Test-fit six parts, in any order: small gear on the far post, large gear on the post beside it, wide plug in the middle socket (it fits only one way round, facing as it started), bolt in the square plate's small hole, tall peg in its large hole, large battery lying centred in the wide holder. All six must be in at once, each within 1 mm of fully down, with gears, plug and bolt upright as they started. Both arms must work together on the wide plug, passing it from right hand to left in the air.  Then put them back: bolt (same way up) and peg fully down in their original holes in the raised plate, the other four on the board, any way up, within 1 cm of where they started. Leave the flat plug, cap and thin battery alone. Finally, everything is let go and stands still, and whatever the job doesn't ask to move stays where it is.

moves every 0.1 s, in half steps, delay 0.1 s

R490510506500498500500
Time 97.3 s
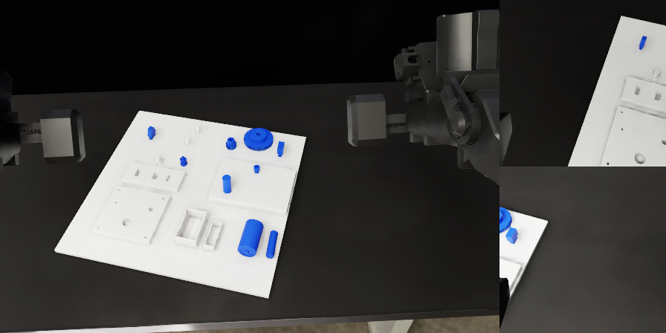C547 R553612376495563578600500507087 L425610367493564577600502507086

R480520512502496501500
R457544527502490501488
R437562540502488501488
R421578549504484500486
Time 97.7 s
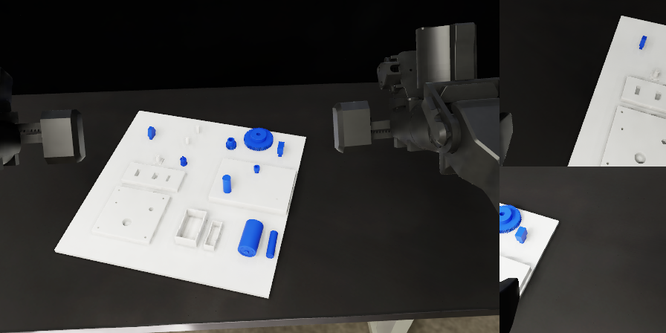C547 R545620381490563577599500513071 L425610367493564577600502507086

R414582553506482501493
R412584554504482502486
R414584553504482502493
R412586554504482502486
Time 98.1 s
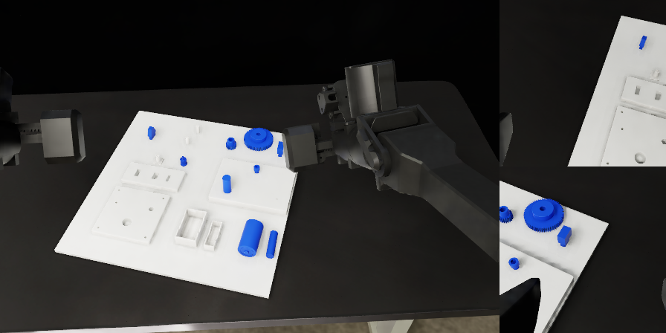C547 R530635390481561577597500523053 L425610367493564577600502507086

R412586554505482503493
R414584553505482503486
R415584551505482503494
R434572540504486502492
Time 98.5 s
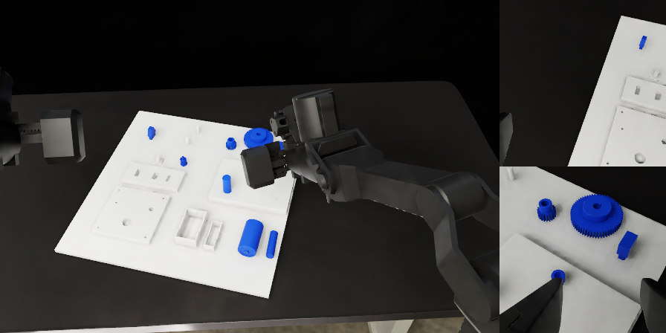C547 R511656402470558576593501536030 L425610367493564577600502507086

R450562531504490502500
R471542517502494501500
R486526509
R496510503
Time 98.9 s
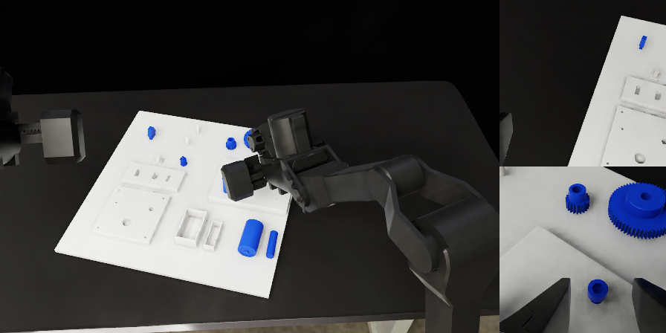C547 R504665405466557575592501540029 L425610367493564577600502507086

hold
hold
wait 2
R497502505
R497510510
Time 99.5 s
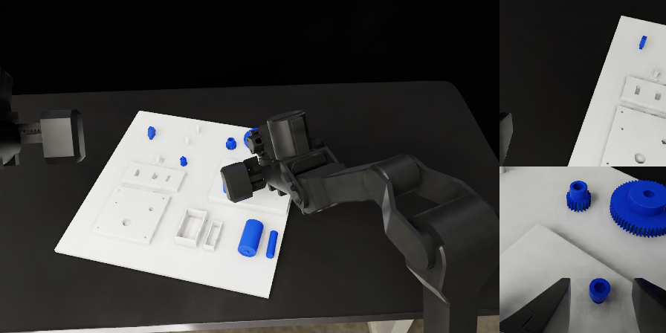C547 R504666406466557575591501540029 L425610367493564577600502507086

R495518513
R494526517
R494528515500500500493
R496526512500500500493
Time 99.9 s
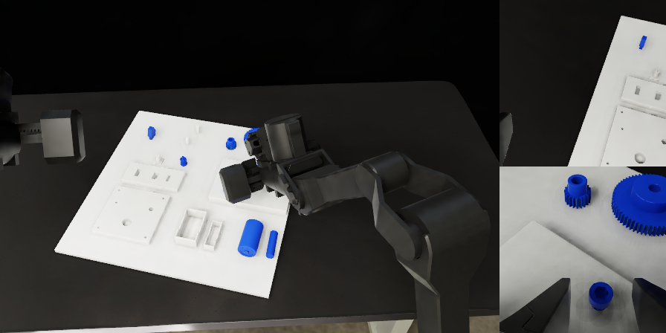C547 R503671408466557575591501540022 L425610367493564577600502507086

R496516507
R498508504
R499504502500500500487
R500502500500500500487
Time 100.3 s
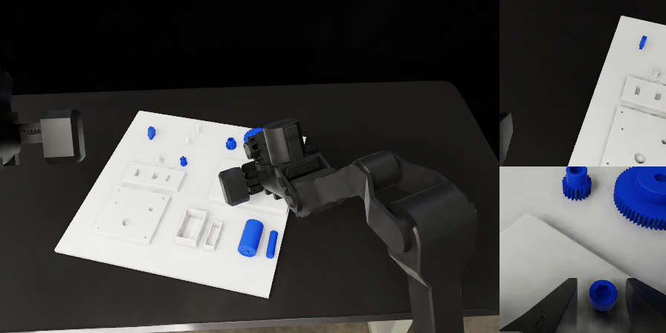C547 R502673409466557575591501540017 L425610367493564577600502507086

hold
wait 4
R500500500
R500492500
R500488500
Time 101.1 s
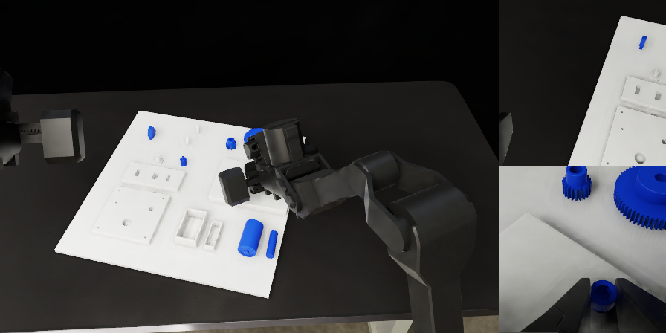C547 R502673409466557575591501541011 L425610367493564577600502507086

R497476501
R496468500
R480456492500496500495
R462450483500490500495
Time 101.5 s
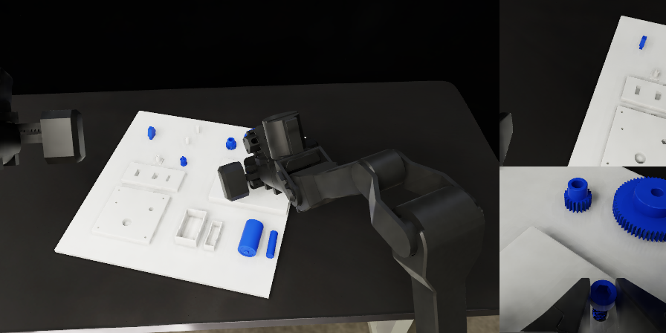C547 R501668409465557574591501541010 L425610367493564577600502507086

R430450471502484501500
R410452461502480501500
R391472453500478500500
R390492452500478500500
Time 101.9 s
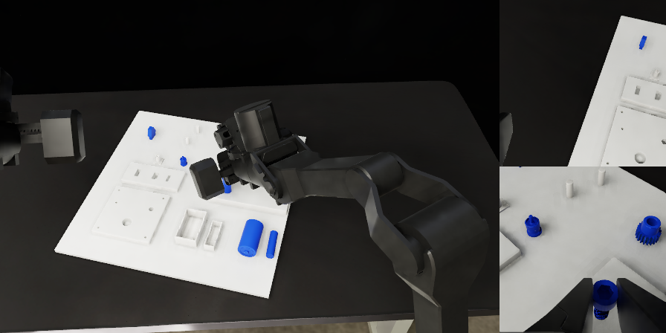C547 R484659402455557569585501553009 L425610367493564577600502507086

R388514451500476500500
R384530450500474500500
R395536455500478500500
R406536461501480503500
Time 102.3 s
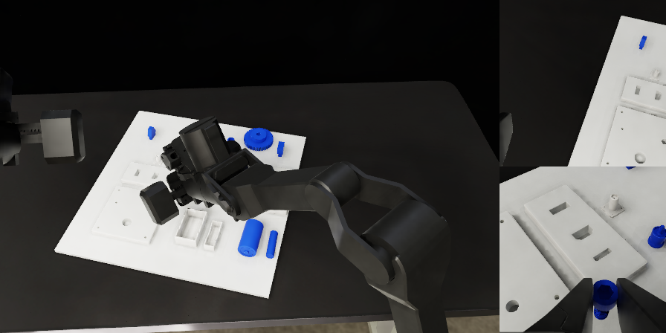C547 R462664391445557561575501567009 L425610367493564577600502507086

R436530476502486501500
R460524486500492500500
R484512496
R495506497
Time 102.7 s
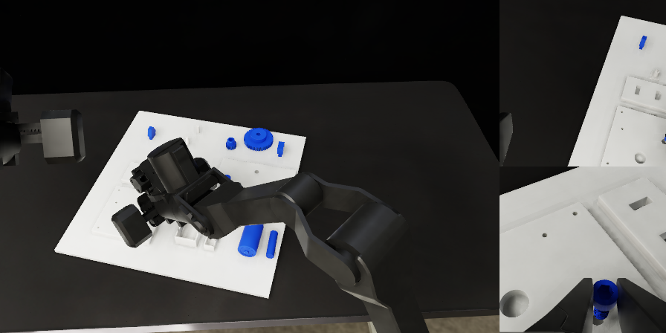C547 R453669388441557557570502572009 L425610367493564577600502507086

hold
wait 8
R500502500
R502502501499500497500
R501506498
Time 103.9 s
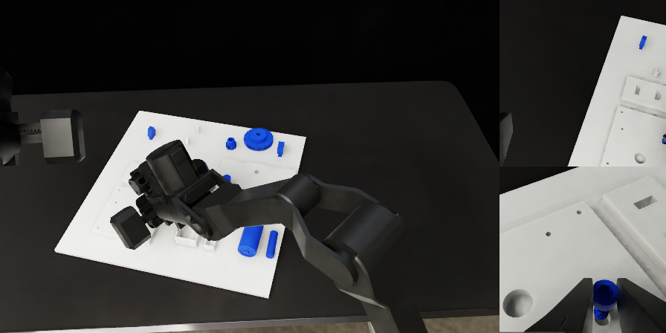C547 R452670388440557557570501572009 L425610367493564577600502507086

R503508499497502496500
R502508501
R500508500
R500506500
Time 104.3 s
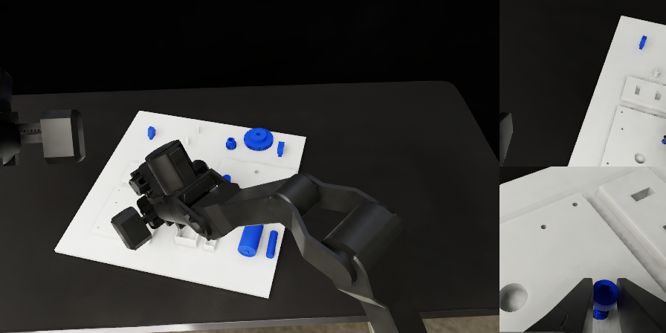C547 R453671388442559557570501571009 L425610367493564577600502507086

R500506500
R503506499
R502506501
R502504501
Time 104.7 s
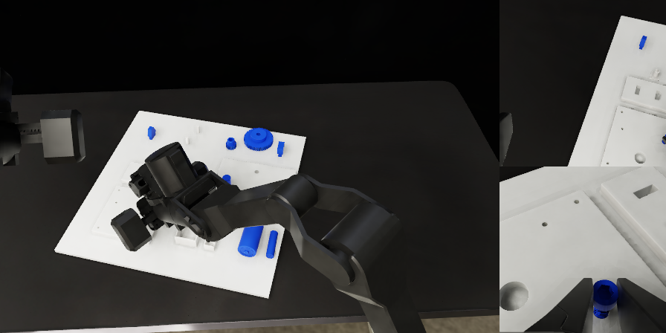C547 R453672388442559557570501571009 L425610367493564577600502507086

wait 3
R498504499
R500506500
R499508502
R499508502
R497504501502498501512
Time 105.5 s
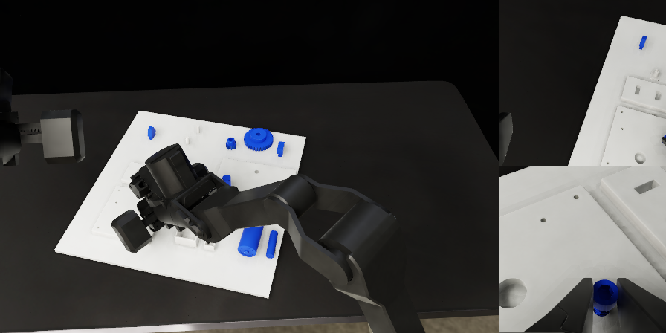C547 R453673388442559556570501571009 L425610367493564577600502507086

R498502499502498501512
R500502500500500500508
hold
hold
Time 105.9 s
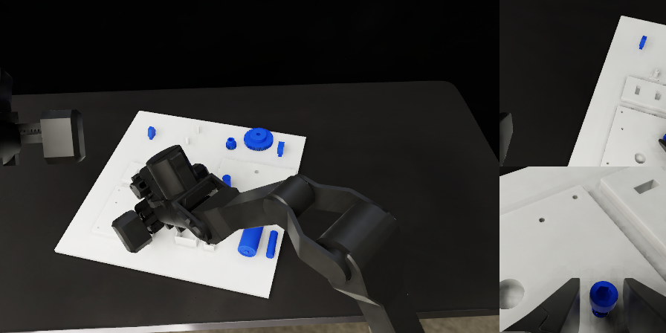C547 R453674388442559557570501571020 L425610367493564577600502507086

hold
R500494500
R500488500
R513474502
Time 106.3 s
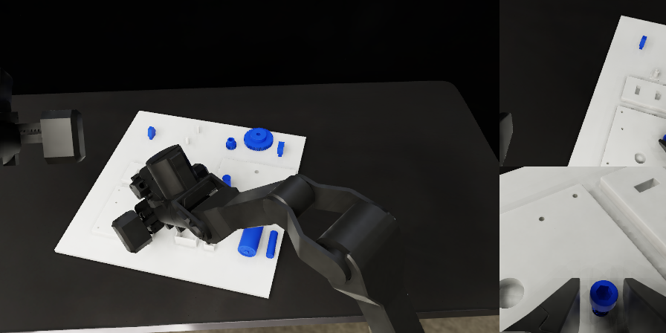C547 R453673388442559556570501571020 L425610367493564577600502507086

R522458505500504500500
R555456510498510499500
R585460514498516499500
R613472520498522499509
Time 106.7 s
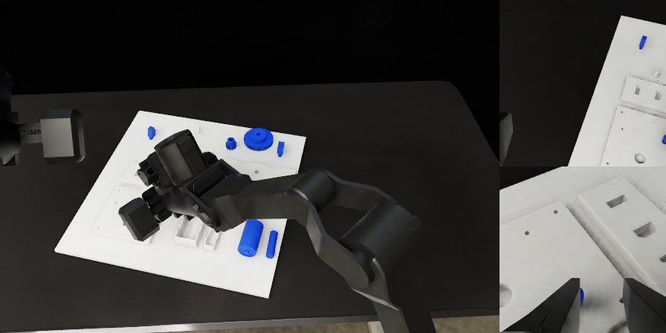C547 R460666389444559558573501568020 L425610367493564577600502507086

R626482522496524498509
R614500518496520498506
R599512517498518499500
R563520510498512499500
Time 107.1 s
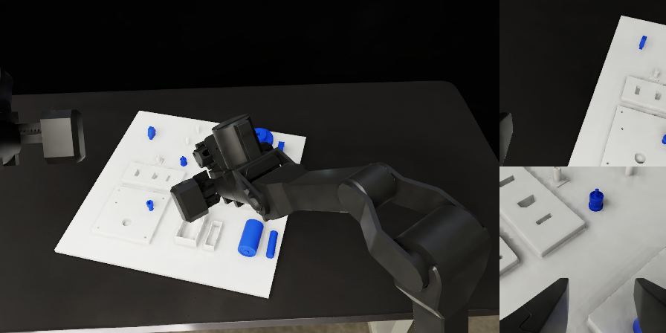C547 R486663394456561566584502555031 L425610367493564577600502507086

R535516507498506499500
R512508504
R504502500
hold
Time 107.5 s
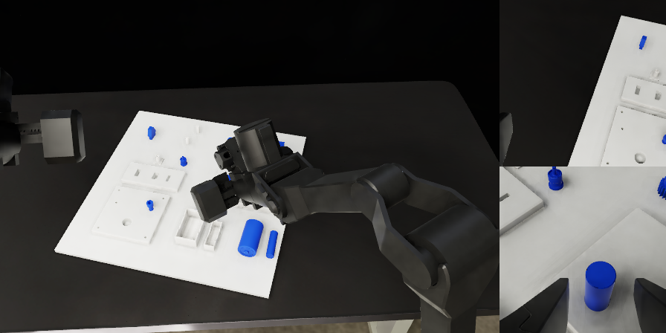C547 R490665395458561567585502552031 L425610367493564577600502507086

hold
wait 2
R498506504
R496512507
R494522512
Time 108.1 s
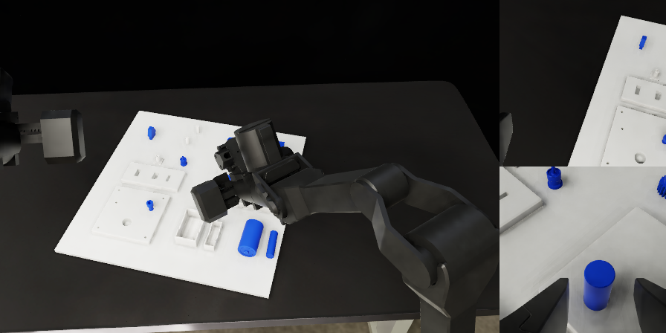C547 R490667395458561567585502552031 L425610367493564577600502507086

R492526516
R491530513502500501495
R495528511502500501495
R495518504500500500495
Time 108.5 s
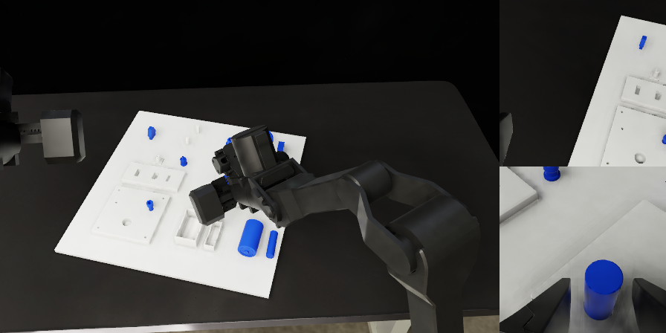C547 R488672398457561567585502552023 L425610367493564577600502507086

R499512502
R499504502500500500488
R499502502500500500490
hold
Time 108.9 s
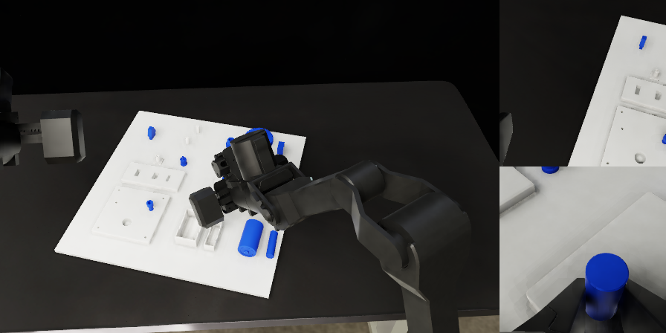C547 R488673398458561567585502552015 L425610367493564577600502507086

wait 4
R498498499
R500492500500500500495
R500486500500500500495
R495474497500500500494
R489464495500498500504
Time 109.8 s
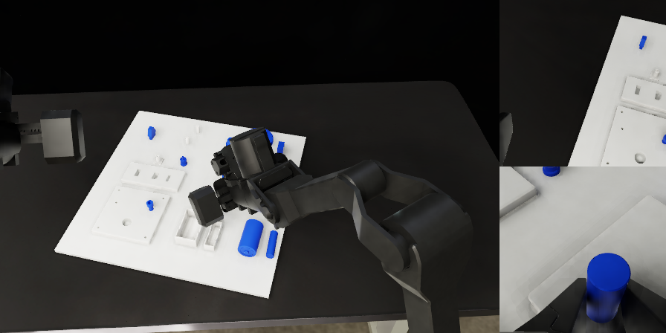C547 R488671398458562567585501553014 L425610367493564577600502507086

R461458484502492501500
R436458476502486501500
R406470461500480500500
R388478456500478500500
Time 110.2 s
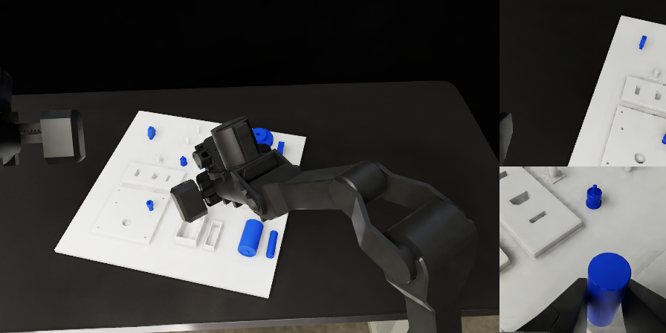C547 R478664395453561564581501558014 L425610367493564577600502507086

R379492451500476500500
R379502451500476500500
R392518456500478500500
R403526461500480500500
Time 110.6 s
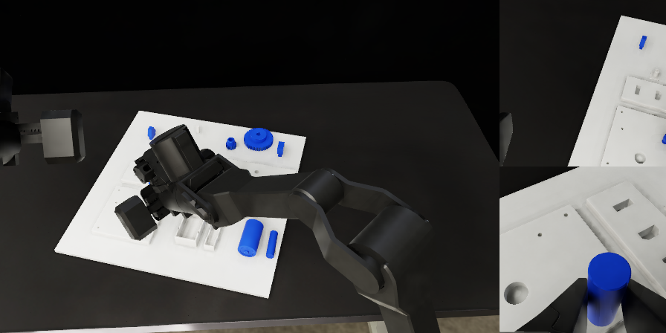C547 R452664384442560554569501573014 L425610367493564577600502507086

R434532475498486499500
R458528485500492500500
R483520494
R495512497
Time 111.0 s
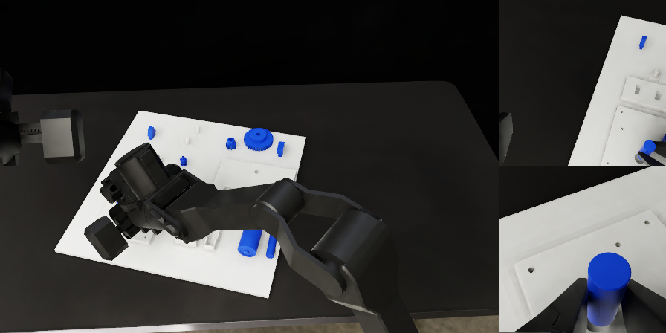C547 R443669381439561550564501577014 L425610367493564577600502507086

R501504498
hold
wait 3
R501502498
R504504500
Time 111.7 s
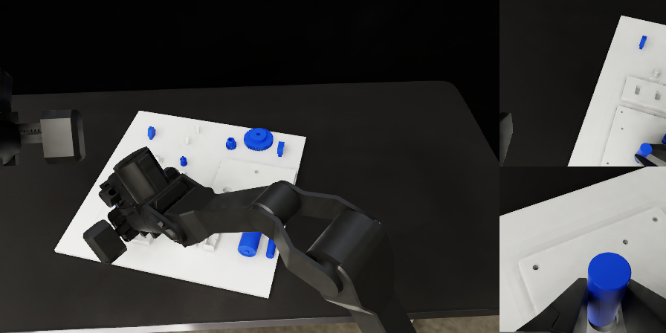C547 R442670380438561550564501577014 L425610367493564577600502507086

R503504499
R504504502
R502506501
R502508501
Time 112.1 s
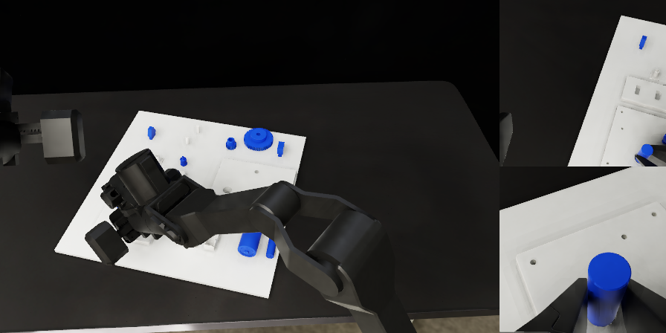C547 R443671380438561550564501577014 L425610367493564577600502507086

R501508498
R500506500
R500506500
R502506501
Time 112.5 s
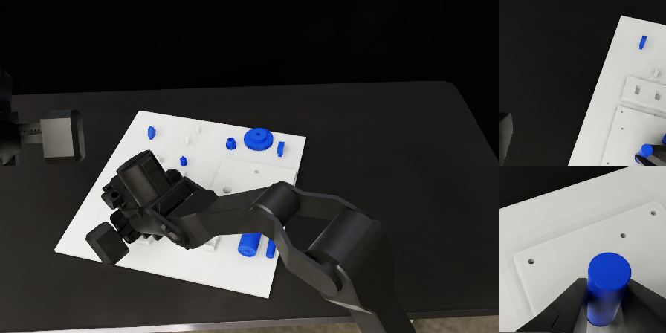C547 R443672380438561550564501577014 L425610367493564577600502507086

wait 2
R500502500
R500504500
R498506499
R497508501
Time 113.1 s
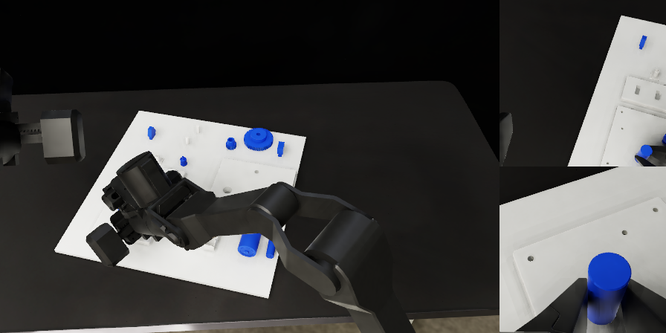C547 R443673380438561550564501577014 L425610367493564577600502507086

R499504502499500502514
R499500502499500502511
R500500500500500500506
hold
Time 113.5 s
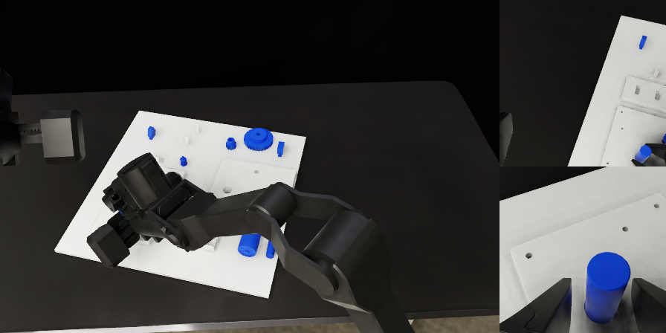C547 R443673380438561550564501577022 L425610367493564577600502507086

hold
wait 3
R500496500
R500492500
R504478500501500498500
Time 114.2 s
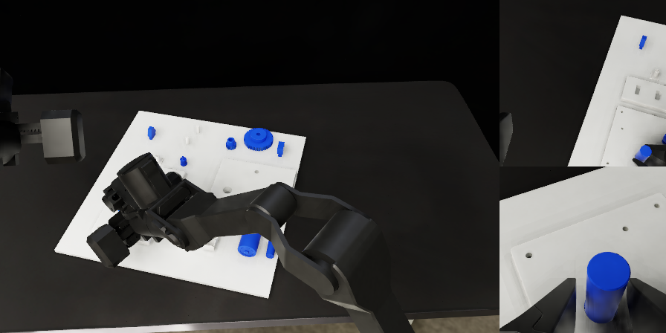C547 R443673380438561550564501577024 L425610367493564577600502507086

R510468498500500496500
R529460492497496487506
R548462491498494479506
R569470488495490470511
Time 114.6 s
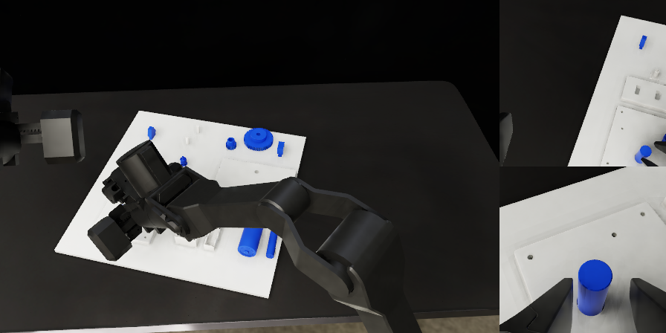C547 R448666379443566548562497578031 L425610367493564577600502507086

R582476481493486465508
R591482480490484463513
R594484479488482462508
R596486480484482465514
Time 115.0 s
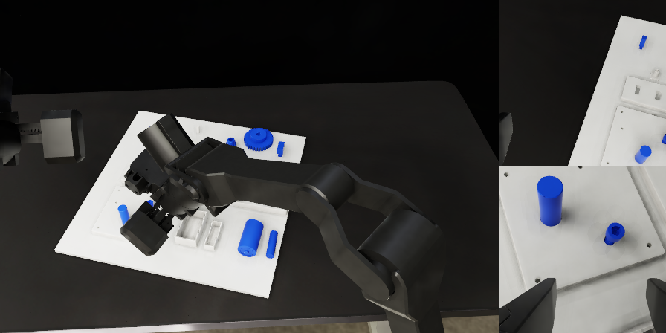C547 R465662376456582537551489585049 L425610367493564577600502507086

R596488480483480467508
R599496479480478469513
R602504476477478470507
R595512477477478475511
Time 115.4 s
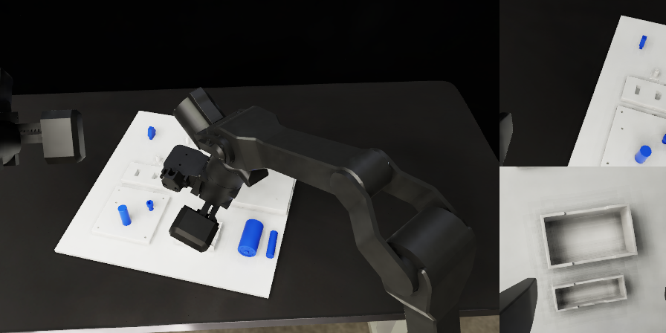C547 R483660372470593522538491592063 L425610367493564577600502507086

R586516481480480478505
R558514487484486487506
R540512491488490492500
R516506495495496497500
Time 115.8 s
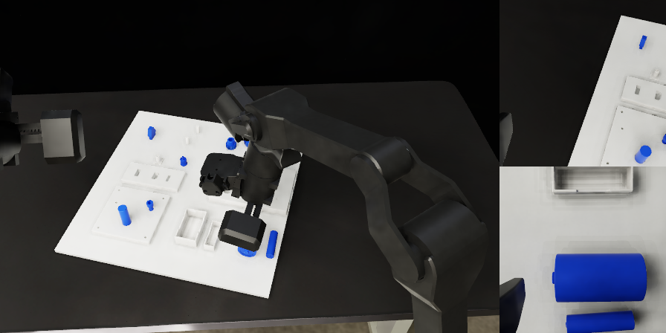C547 R498662369480598506526500596072 L425610367493564577600502507086

R505504498
hold
hold
hold
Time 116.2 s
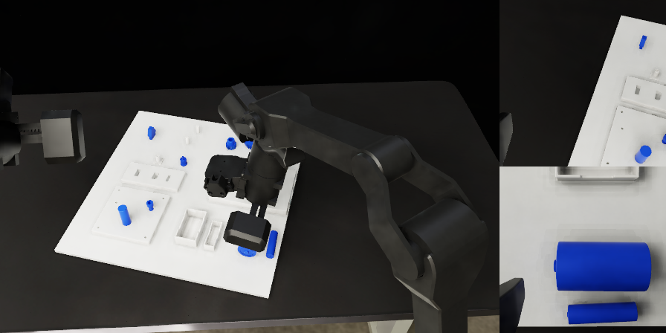C547 R499663369481598504525501597073 L425610367493564577600502507086

hold
R502504501
R499510502
R501518503
R503528504
R503532504
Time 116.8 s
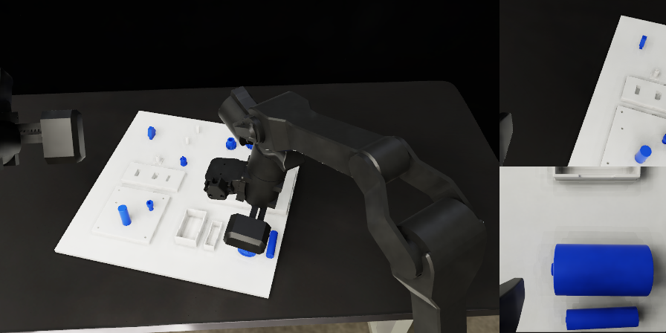C547 R499666369480598504525501597073 L425610367493564577600502507086

R503534504
R502528501500502500494
R500522500500502500494
R500512500500500500495
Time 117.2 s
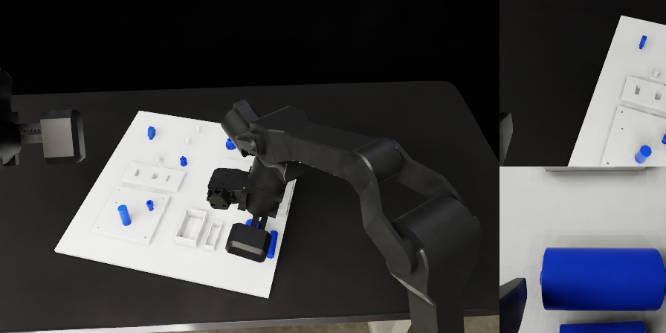C547 R500672369480598504526501597064 L425610367493564577600502507086

R500508500
R500504500501500498488
R500502500501500498490
hold
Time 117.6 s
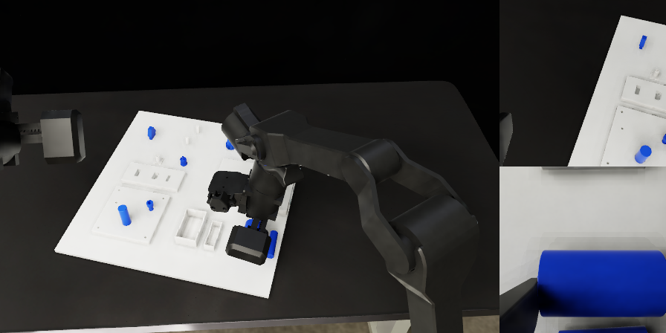C547 R500673369481598504526501597057 L425610367493564577600502507086

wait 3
R502498501
hold
R495488502500500500494
R490480502500500500494
R469468509500500500494
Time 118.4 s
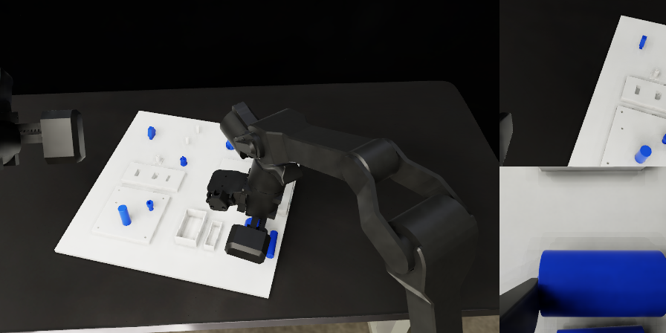C547 R499671370481598504526501597056 L425610367493564577600502507086

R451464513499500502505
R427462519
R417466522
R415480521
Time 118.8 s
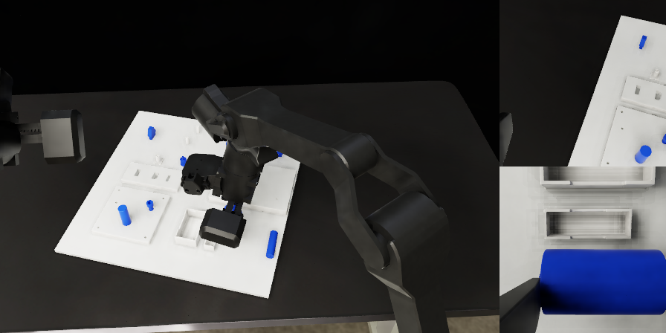C547 R488665373481598504525501597049 L425610367493564577600502507086

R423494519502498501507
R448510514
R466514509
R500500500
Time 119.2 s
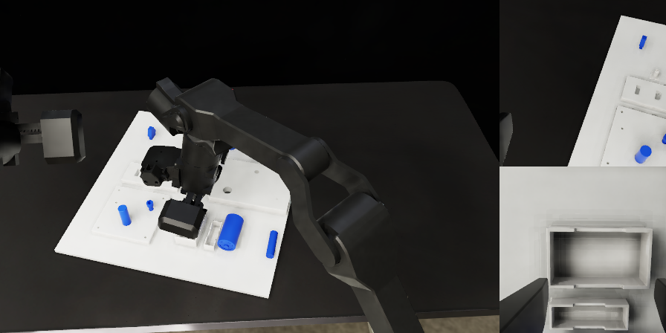C547 R474665376480598505524500597050 L425610367493564577600502507086

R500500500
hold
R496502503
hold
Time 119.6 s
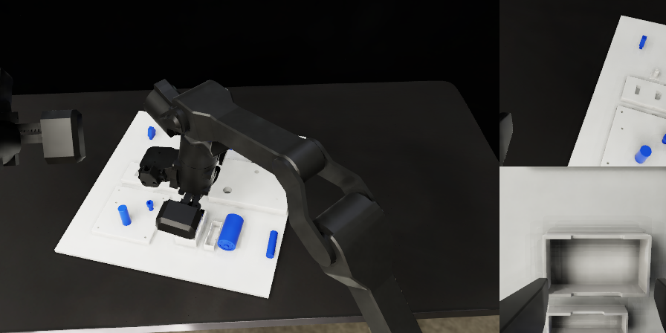C547 R473666376481598505525500597050 L425610367493564577600502507086

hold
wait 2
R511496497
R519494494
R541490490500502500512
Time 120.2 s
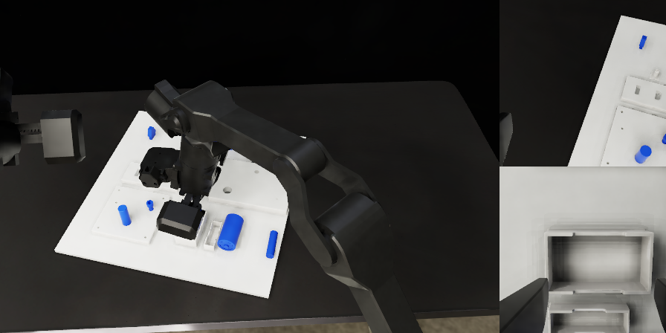C547 R475666376481598505525500597050 L425610367493564577600502507086

R557486485500502500512
R565488482498504499513
R561494482498504499507
R544498489500502500507
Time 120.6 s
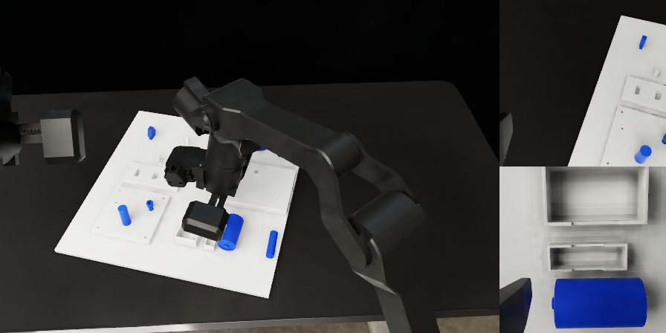C547 R487663373481598504528501596072 L425610367493564577600502507086

R529502492
R512500495
R504500497
hold
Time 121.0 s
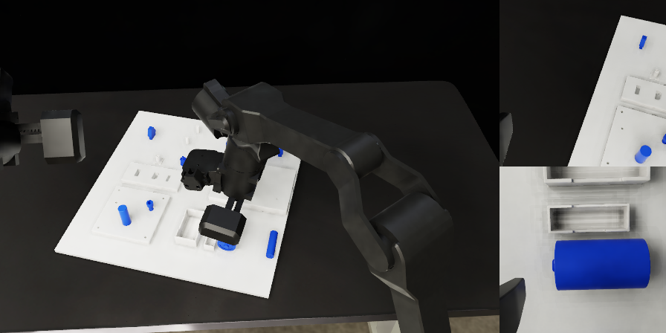C547 R491663372481598505528501596072 L425610367493564577600502507086

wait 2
R500506500
R499514502
R501528503500496500500
R500538504
